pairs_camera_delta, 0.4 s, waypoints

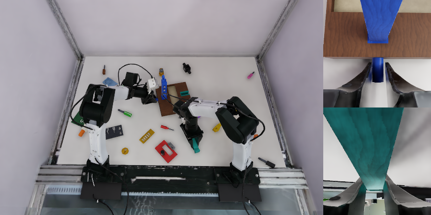R 161 181 1013, 10 68 72, 94 -30 15, 24. L -35 -49 1126, 86 10 51, 21 83 -51, 16. Camera 990, -1 -49 -87

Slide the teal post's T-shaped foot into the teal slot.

R: position x=-10 y=-72 z=-7 rotation rx=+18.7 ry=-10.5 rz=+2.6 grip=-24 | L: position x=+4 y=-3 z=-2 rotation rx=+1.1 ry=+0.9 rz=+0.6 grip=-16
